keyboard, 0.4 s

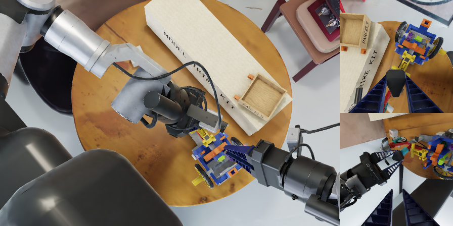R 135 995 74, -70 58 43, 31 78 -55, 21. L 73 1087 156, 49 86 -12, -41 11 -90, 36. Camera 1312, 0 99 16, 100 0 0

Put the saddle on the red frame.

L> a1 f1 s1 k2 e16 j3 x35
